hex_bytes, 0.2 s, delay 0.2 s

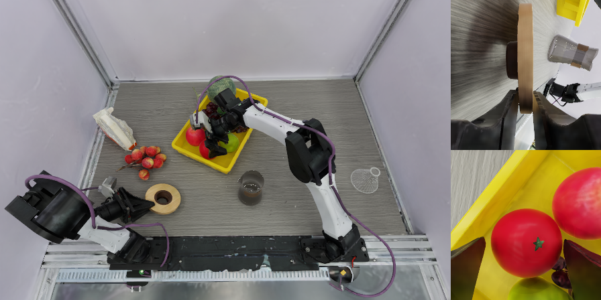R -82 786 474, -73 66 -14, -19 0 98, 83. L -275 798 253, 70 43 57, 33 -90 29, 12. Camera 853, -2 87 50, 100 3 0

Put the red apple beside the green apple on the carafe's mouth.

7EA7FC81481D8008050227FF8047FF80F8067FB549
